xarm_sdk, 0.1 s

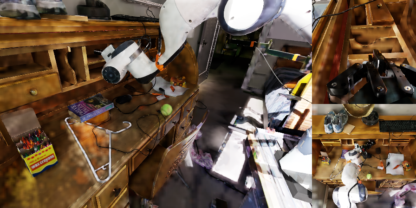R 806 -332 250, 34 -94 1, 7 1 -100, 18. Camera 369 458 445, 25 -84 -48, -94 -32 7
arm.set_servo_cartesian([805.9, -331.6, 249.9, -89.2, 4.2, -160.2])
arm.set_gripper_position(185)

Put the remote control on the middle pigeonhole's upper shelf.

arm.set_servo_cartesian([809.9, -332.1, 247.3, -90.2, 3.8, -160.3])
arm.set_gripper_position(444)
